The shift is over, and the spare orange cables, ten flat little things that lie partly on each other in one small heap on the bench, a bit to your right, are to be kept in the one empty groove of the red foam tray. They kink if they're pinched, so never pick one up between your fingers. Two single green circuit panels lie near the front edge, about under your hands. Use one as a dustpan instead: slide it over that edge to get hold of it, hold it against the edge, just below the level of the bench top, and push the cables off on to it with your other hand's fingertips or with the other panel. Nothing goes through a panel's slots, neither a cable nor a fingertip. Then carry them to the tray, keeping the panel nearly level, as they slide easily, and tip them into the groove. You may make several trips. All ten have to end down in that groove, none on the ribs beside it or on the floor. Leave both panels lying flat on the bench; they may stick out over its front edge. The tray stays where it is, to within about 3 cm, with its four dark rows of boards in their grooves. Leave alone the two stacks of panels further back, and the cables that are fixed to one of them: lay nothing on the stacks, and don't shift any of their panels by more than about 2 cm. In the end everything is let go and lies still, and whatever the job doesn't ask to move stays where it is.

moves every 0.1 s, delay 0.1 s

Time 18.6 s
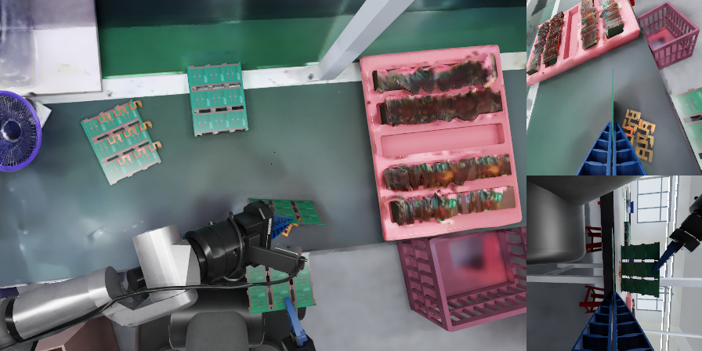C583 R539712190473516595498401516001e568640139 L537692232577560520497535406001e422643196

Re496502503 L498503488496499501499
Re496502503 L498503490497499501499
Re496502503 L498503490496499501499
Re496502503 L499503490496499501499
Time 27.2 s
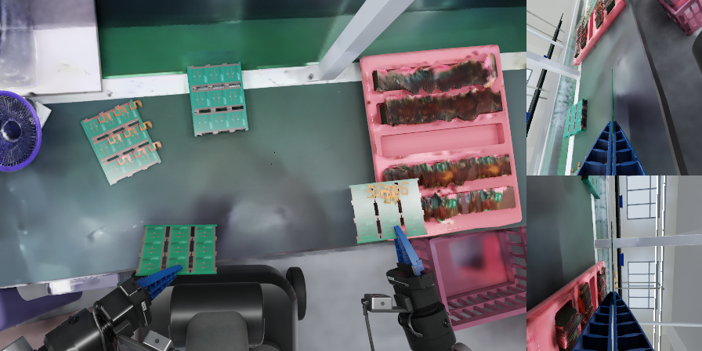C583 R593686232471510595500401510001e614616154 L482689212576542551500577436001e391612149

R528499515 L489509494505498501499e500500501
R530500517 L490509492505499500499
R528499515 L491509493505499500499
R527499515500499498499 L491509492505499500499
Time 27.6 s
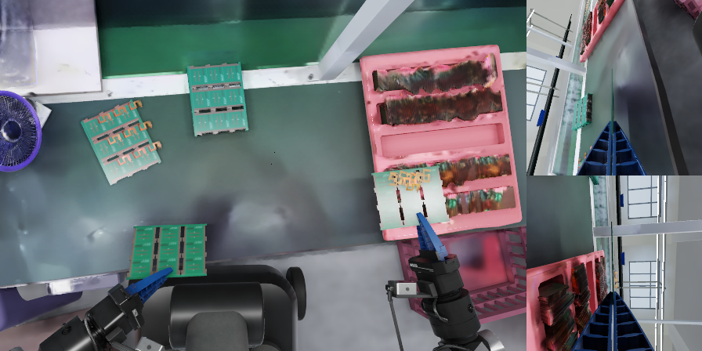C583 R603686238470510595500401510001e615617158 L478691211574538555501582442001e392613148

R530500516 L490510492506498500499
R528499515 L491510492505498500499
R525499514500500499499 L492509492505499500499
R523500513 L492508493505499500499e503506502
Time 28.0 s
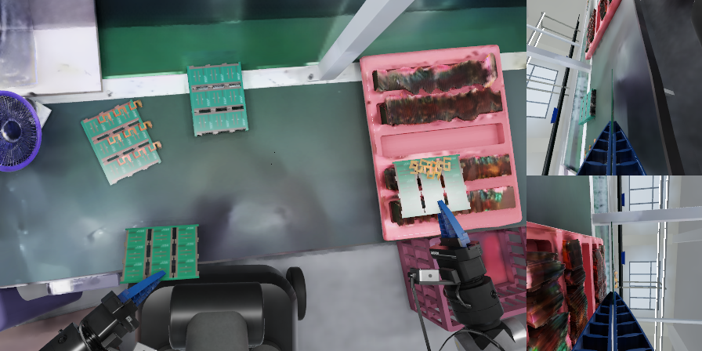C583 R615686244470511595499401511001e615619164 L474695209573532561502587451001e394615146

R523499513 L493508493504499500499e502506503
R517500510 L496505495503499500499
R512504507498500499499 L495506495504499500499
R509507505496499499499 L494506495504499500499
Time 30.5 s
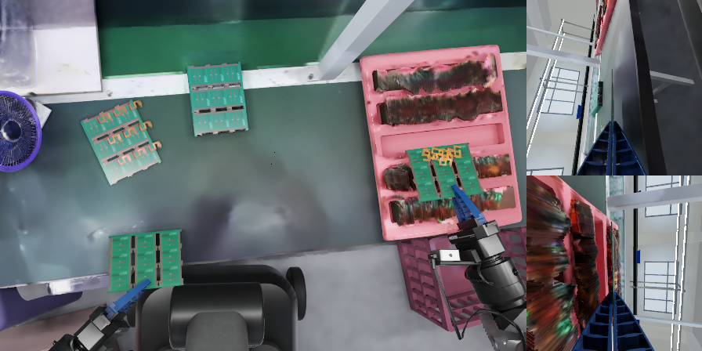C583 R625693251470527592496404527001e616619172 L466703204570520568503595469001e401625147

R500502502493500500499 L496514498503500501499
R500500501495500500499 L497511499503500501499
R500500500496500500499 L499510499502500500514e506511509
R500499500497500499499 L500510499500500500507e505510510
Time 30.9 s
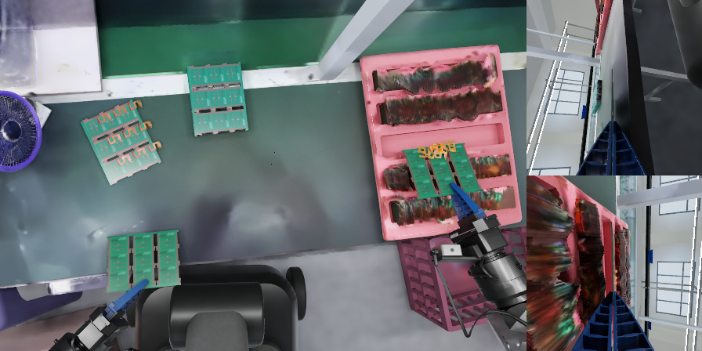C583 R625694252470535589496406535001e619612171 L464708203570518569502596473003e405630148

R500499500497500499499 L501513499500500500510
R500498501497500500499 L500516499500499500505
R500497501497500500499 L501515499500500500510
R500498501496500500499 L500512499500500500506
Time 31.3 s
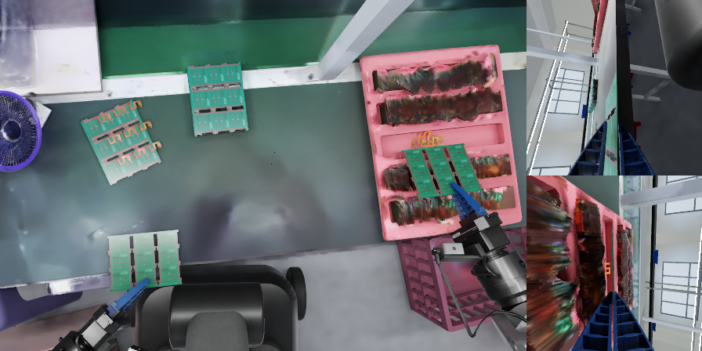C583 R625693252470539587495408539001e621608172 L464713202570518569502596473016e409634151

R500498501496500500499 L500506500
R500497501497500500499 L501502500
R500497501495500499499 L496499497
R500496502493500499499 L492498493
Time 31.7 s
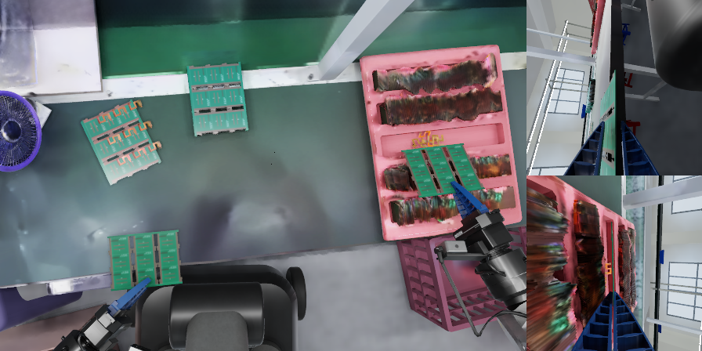C583 R625693252471544585495411545001e623603173 L464714202570517569503596473018e411636152

R500493504492500499499 L486498487
R499493504491500499499 L483498483
R499490503494499499499 L483498483499500501506e495496500
R499488502 L485498485499500501506e495497501
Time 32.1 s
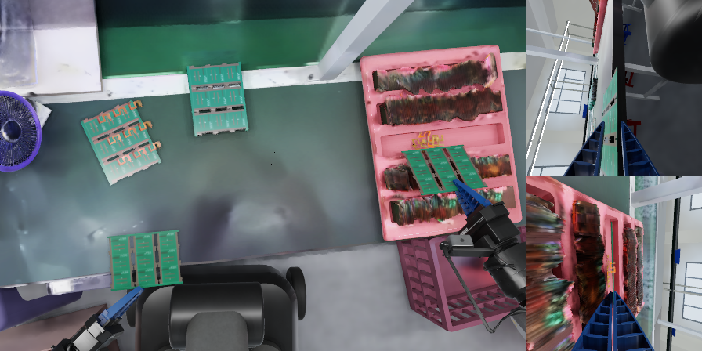C583 R625691253471553580493416554001e625595174 L459713197570517569503596473020e410635151

R500491501 L490498490
R500494499 L492496494500500500516
R500495500 L493495495500500500516
R500496500 L494495495499500500509
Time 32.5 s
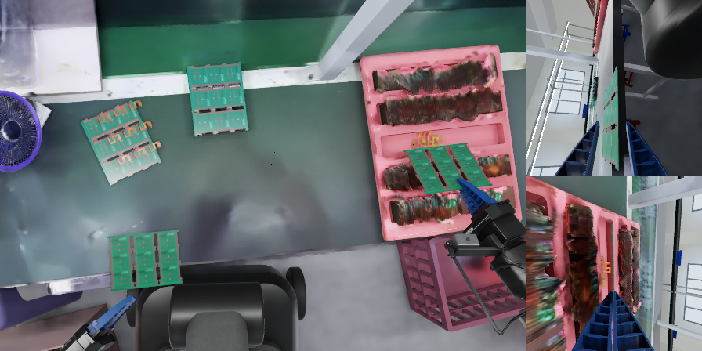C583 R625687254471554579493416554001e626591175 L456711193570517569503596473035e408634150

R500496500 L495496496
R500497500 L496498497
L496497497500499500510
L496497497500499500510
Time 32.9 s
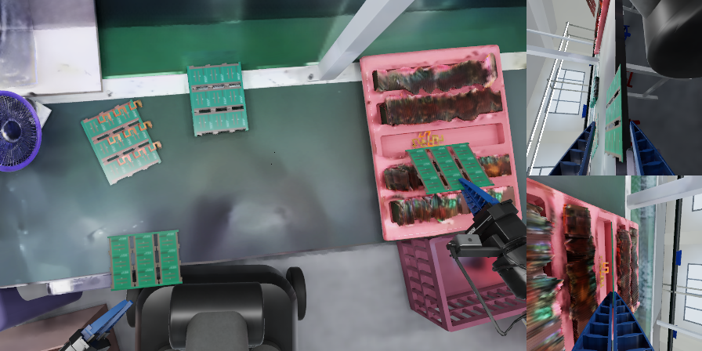C583 R624686254471554579493416554001e626589175 L454709192570517569503596473043e406632150

L496497497500500501506
L496496499
L497498499
L498500500
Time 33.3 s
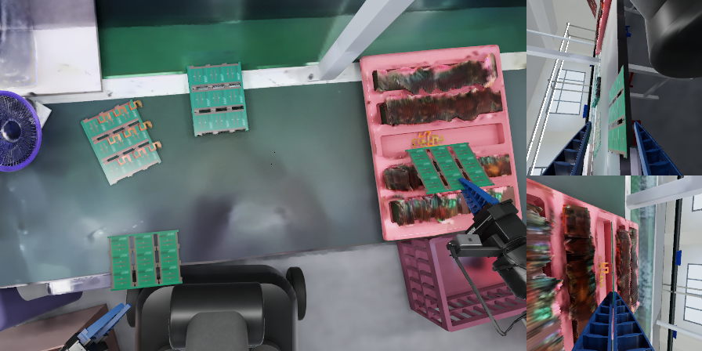C583 R624686254471554579493416554001e626589175 L454708191571517569503596473049e405630149

L498501500
L498501500
L498501501
L498501501
L498501501
hold
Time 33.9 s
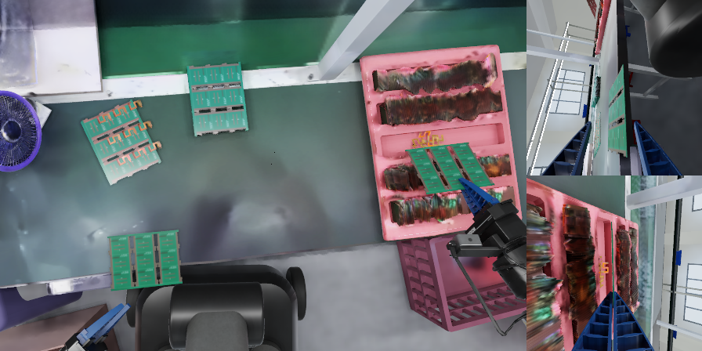C583 R624686254471554579493416554001e626589174 L453708191570518569502596473049e405630149

hold
R490500492502501501499
R479499484505501501499
R471500477505501502499
R470500476505502502499
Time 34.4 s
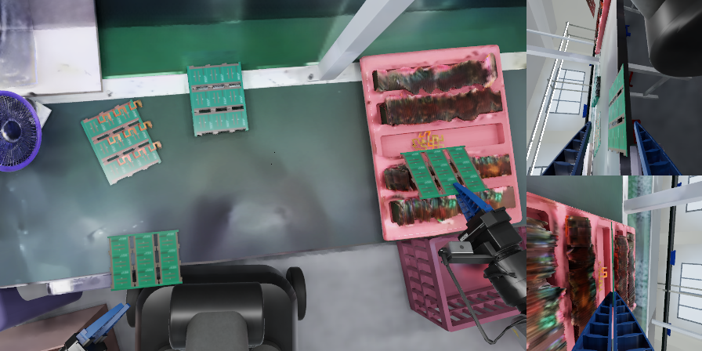C583 R618685249472549583493413549001e626589172 L453708191570518569502596473049e405630149

R471499477505502502499
R471501477504501502499
R471502477505501501499
R472503478505501502499
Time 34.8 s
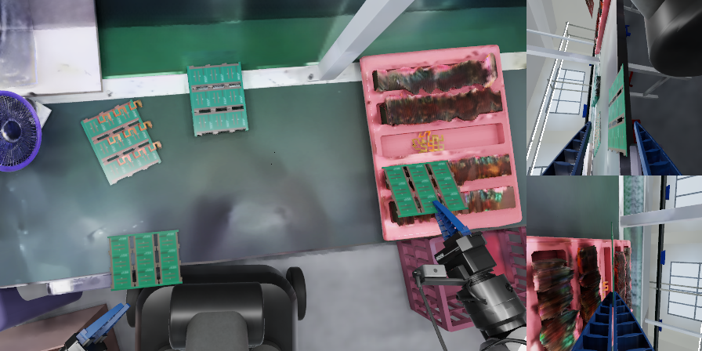C583 R607685240472542586494410542001e625592166 L453708191570518569502596473049e405630149

R472505478505501502499
R471507478505501501499
R471508478504501502499
R471509478504501502499
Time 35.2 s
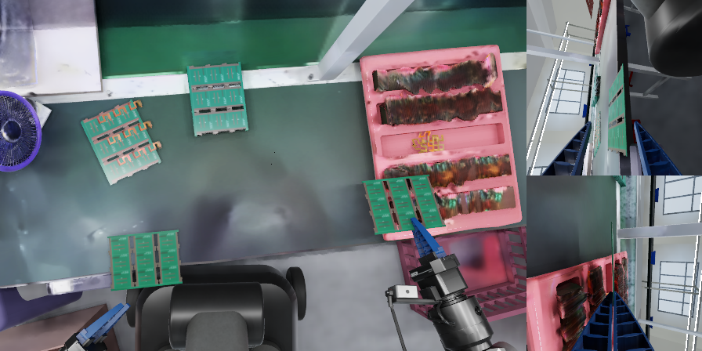C583 R595687232473535589496407536001e622599159 L453708191570518569502596473049e405630149

R471510478505500501499
R473512478505500501499
R474512479505501501499
R472512479504501501499
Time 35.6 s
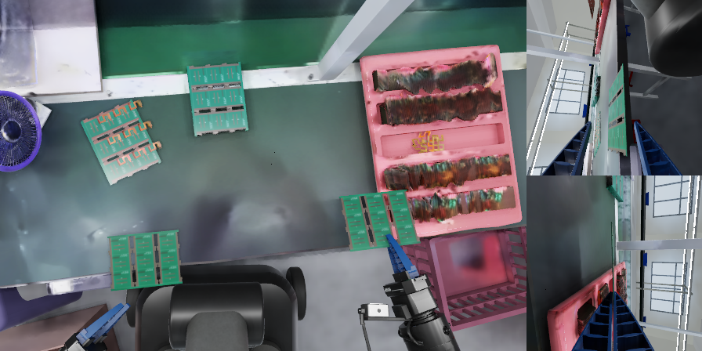C583 R584691224472528592497404528001e617608152 L453708191570518569502596473049e405630149

R472511479504500501499
R476517482505500501499
R479523484505500501499
R486525491505500501499
